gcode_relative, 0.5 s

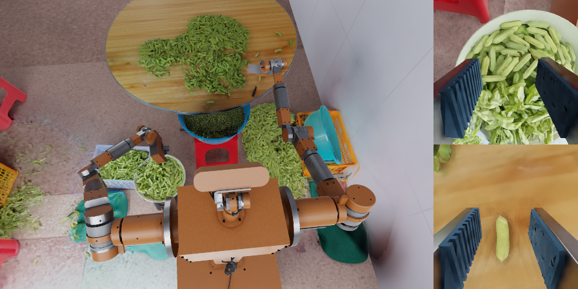R 811 -273 40, 59 -12 -80, -20 -98 0, 36. L 501 297 -236, -7 -20 -98, -99 -14 10, 40. Camera -146 36 1105, 46 -3 -89, -9 -100 -2

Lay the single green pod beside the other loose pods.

T1 G91 G1 X1.3 Y1.7 Z-17.0 A0.0 B0.0 C0.0 S30.1
T2 G91 G1 X0.0 Y0.0 Z0.0 A0.0 B0.0 C0.0 S40.5
